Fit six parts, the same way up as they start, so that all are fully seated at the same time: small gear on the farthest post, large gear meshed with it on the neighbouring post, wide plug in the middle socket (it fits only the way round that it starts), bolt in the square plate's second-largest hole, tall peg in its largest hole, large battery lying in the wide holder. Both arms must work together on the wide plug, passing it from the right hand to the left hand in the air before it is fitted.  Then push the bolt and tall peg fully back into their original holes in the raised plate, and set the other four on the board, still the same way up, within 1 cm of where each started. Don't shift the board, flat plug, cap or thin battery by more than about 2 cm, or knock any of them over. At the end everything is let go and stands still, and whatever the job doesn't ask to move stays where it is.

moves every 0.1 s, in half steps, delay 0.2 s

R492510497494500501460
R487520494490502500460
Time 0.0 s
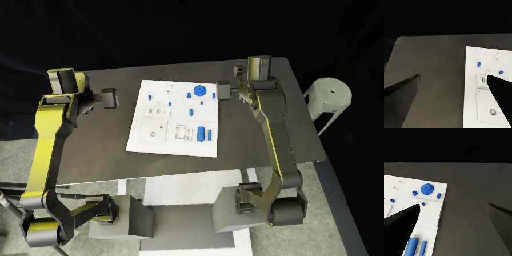C562 R541652375493566574600500509086 L419652367497566575600500504087

R483522491488502500473
R485520491488504500495
R483522491488502500510
R489514494492502501500
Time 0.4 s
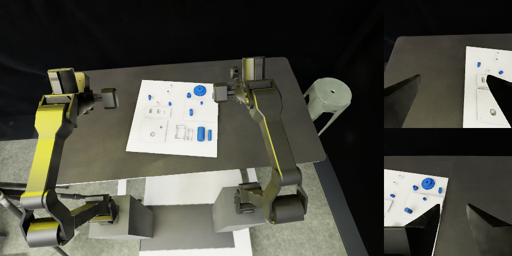C562 R538656373494572569600501509047 L419652367497566575600500504086

R489516494492502501500
R487518494490502500500
R483522493488502500500
R483522493487502502500
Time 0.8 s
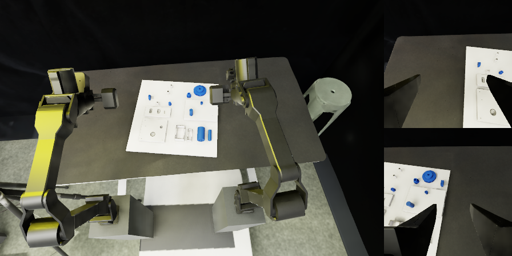C562 R535660372495577564600501507043 L419652367497566575600500504086

R485522491487502502500
R485520493490502500500
R485520493490502500500
R485522493490504500500
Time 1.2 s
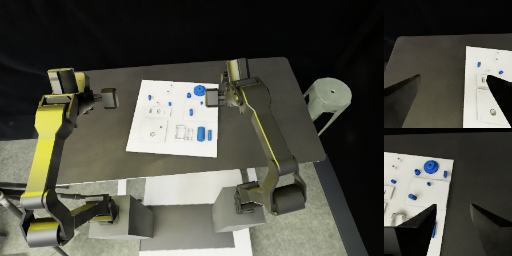C562 R533664370495582557600501506043 L419652367497566575600500504086

R483522491488504500500
R483522491488502500500
R485522491487502502500
R485520493487502502500
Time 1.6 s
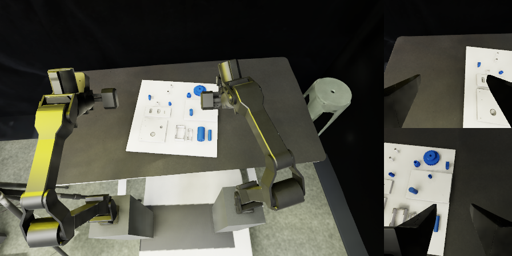C562 R529668368497586551600501504043 L419652367497566575600500504086

R483520493490502500500
R483522491490502500500
R485522493490502500500
R485524491488502500500
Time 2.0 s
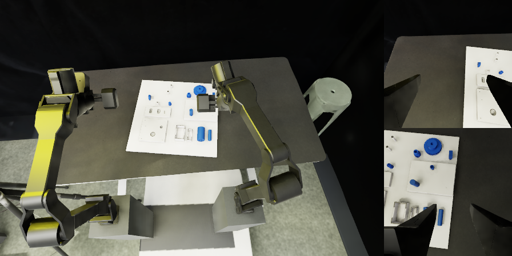C562 R526673366497590543600501503043 L419652367497566575600500504086

R483524491488502500500
R483522491487502502500
R489512496494502501500
R489514496494502501500
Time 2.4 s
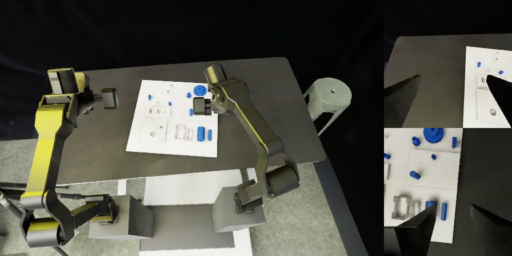C562 R523678364499593536600501501043 L419652367497566575600500504086

R487518496492502501500
R485524493488502500500
R485524491488502500500
R485522493487502502500
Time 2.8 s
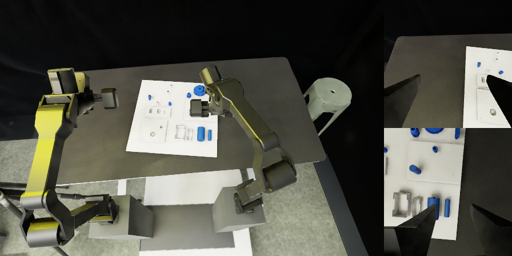C562 R521681363499595530600501500043 L419652367497566575600500504086

R483522493489502502500
R489516496492502501500
R487518494492502501500
R487520494492502501500
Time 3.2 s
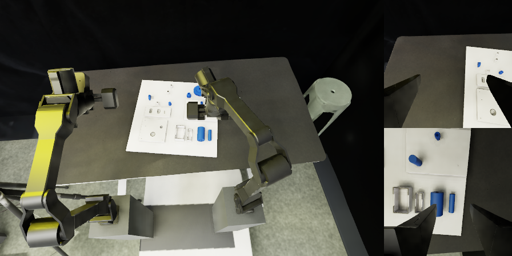C562 R518686361499598522600501499043 L419652367497566575600500504086

R485524491490502500500
R485526493490502500500
R485524493490502500500
R485522493490502500500
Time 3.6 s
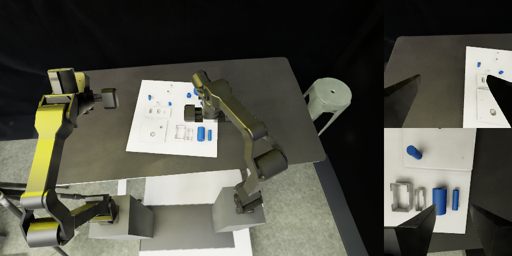C562 R516690360500599516600500497043 L419652367497566575600500504086

R487522494489502502500
R491512496
R492512499
R494516497496500499500
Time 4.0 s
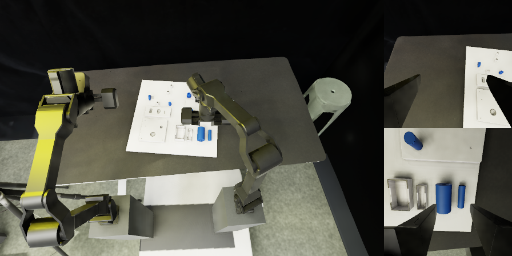C562 R513695358500600509600500496043 L419652367497566575600500504086

R494518497
R494516499496502499500
R494514497496502501500
R494512499
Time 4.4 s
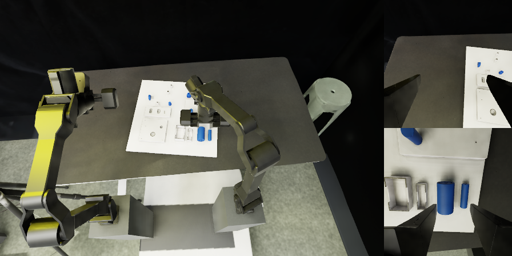C562 R512698358501600506600500496043 L419652367497566575600500504086

R494510499498500500500
R496510499498500500500
R496508499
R496508499498502502500
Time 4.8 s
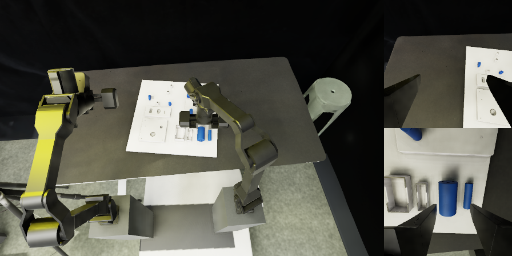C562 R511700357500600504600500496043 L419652367497566575600500504086

R496508499
R496508499498500500500
R496508499498500500500
R496506499
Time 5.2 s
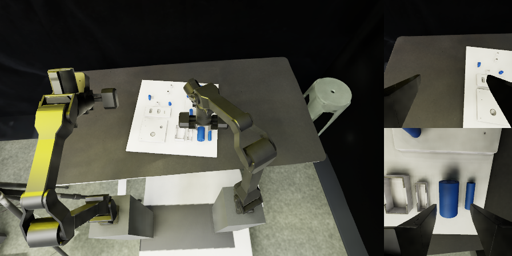C562 R511702357501600502600499495043 L419652367497566575600500504086

R496506499498502502500
R496508499
R496508499498500502500
R496508499
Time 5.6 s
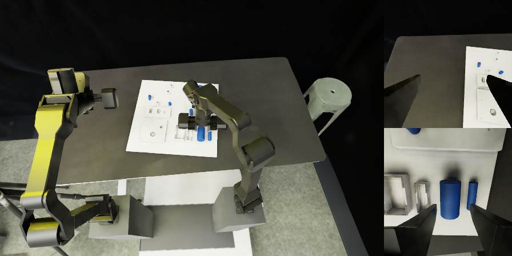C562 R510704356501600500600499495043 L419652367497566575600500504086

R496506499498500500500
hold
hold
hold
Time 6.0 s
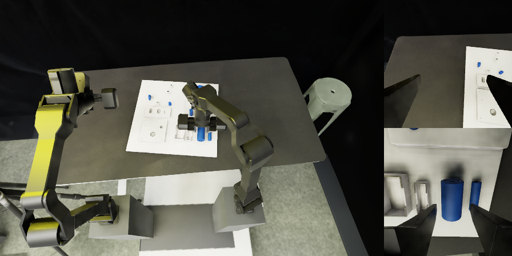C562 R510705356501600499600499495043 L419652367497566575600500504086

hold
R500504502
R500506502
R498508502502502502500
R500508500
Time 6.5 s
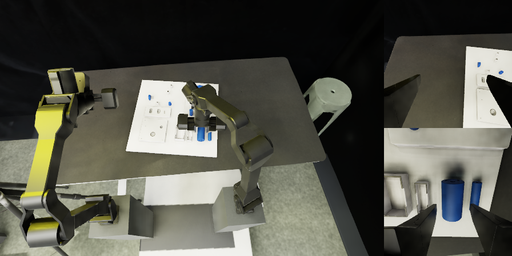C562 R509705356501600499600499495043 L419652367497566575600500504086

R500508500
R500508500
R500508500
R500508500
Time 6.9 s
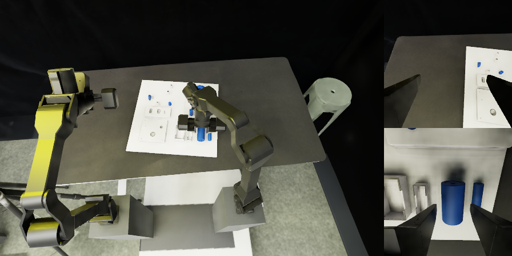C562 R509707356500600500600500494043 L419652367497566575600500504086

R500510500
R500510500
R500510502
R500508500
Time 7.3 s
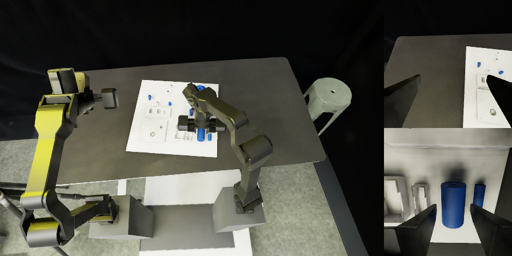C562 R509709356500600500600500494043 L419652367497566575600500504086

R500504498
hold
hold
hold
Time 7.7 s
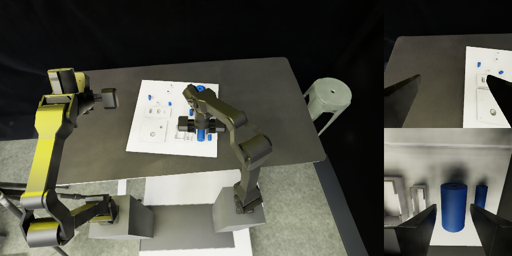C562 R509710356500600500600500494043 L419652367497566575600500504086

R500500500500500500495
R500500500500500500495
R500500500500500500493
R500500500500500500493
R500500500500500500493
R500500500500500500493
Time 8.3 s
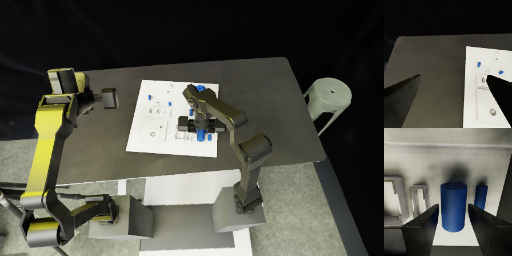C562 R509710356500600500600500494034 L419652367497566575600500504086

R500500500500500500495
R500500500500500500495
R500500500500500500507
hold
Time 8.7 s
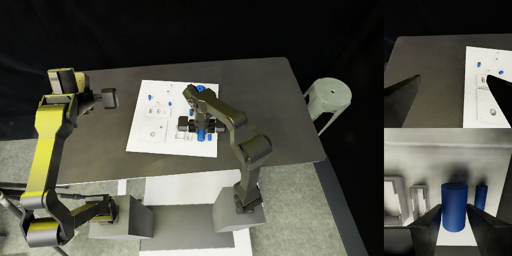C562 R509710356500600500600500494030 L419652367497566575600500504086

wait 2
R500486500500500500490
R498470500
R477458502
R459456503500502500484
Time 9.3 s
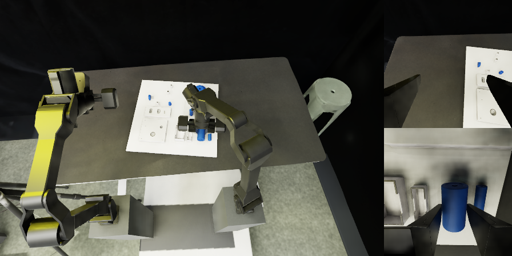C562 R509708357500600500600500494029 L419652367497566575600500504086

R459470505500502500492
R466486506500502502492
R471496505500500502492
R471494503
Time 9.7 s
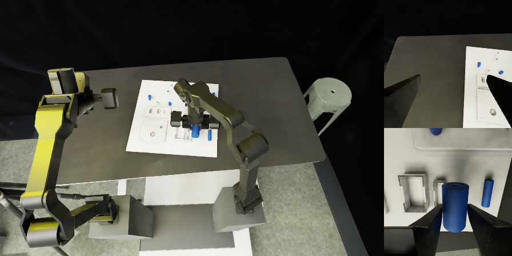C562 R502701357500600500600500493028 L419652367497566575600500504086

R473494503
R477496504
R479496502
R486498502
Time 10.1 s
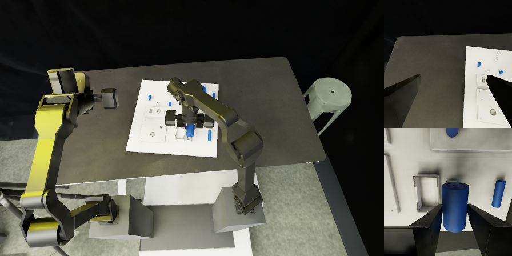C562 R497701358499600500600501493028 L419652367497566575600500504086

R487500502500502500490
R486504502
R485504503
R486504502
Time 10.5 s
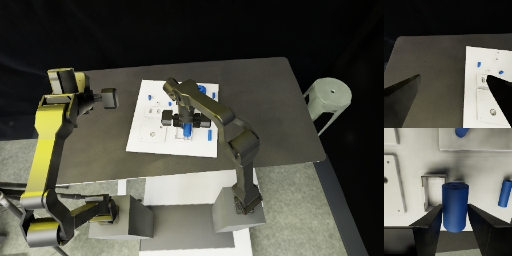C562 R494701358499600499600500492028 L419652367497566575600500504086

R487504504
R487504504
R489502502
R489502502
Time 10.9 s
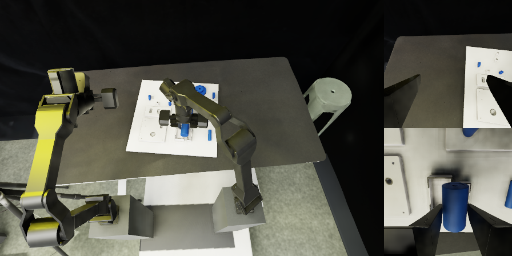C562 R492702358500600499600500492028 L419652367497566575600500504086

R489502502
R492502501
R491502503
R491502503
